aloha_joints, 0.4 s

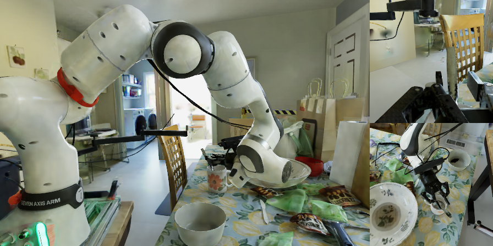R joints -12 55 29 -100 54 100 35, 451 374 140, -51 86 -5, 86 51 0, 39. Camera 290 -489 380, 6 99 -10, 100 -6 -4
[-0.201, 0.968, 0.500, -1.742, 0.951, 1.739, 0.608, 0.44]

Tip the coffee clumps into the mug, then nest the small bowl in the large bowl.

[-0.227, 0.923, 0.481, -1.774, 0.899, 1.729, 0.575, 0.45]
